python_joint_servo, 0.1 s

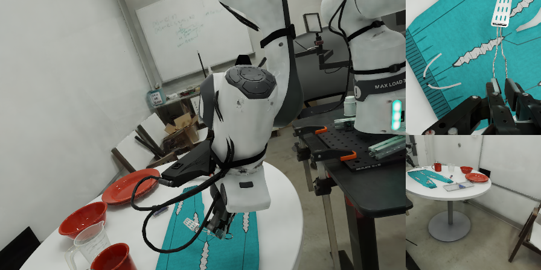R joints 27 31 8 -128 -74 151 -48, 461 276 91, 39 -23 -89, -51 -86 0, 14. Camera 346 679 439, 21 -93 -30, -95 -11 -30
arm.servo_j([0.463, 0.538, 0.135, -2.230, -1.288, 2.639, -0.832])
arm.gripper.move(0.014)

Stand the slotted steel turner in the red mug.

arm.servo_j([0.337, 0.525, 0.226, -2.157, -0.926, 2.594, -1.077])
arm.gripper.move(0.000)
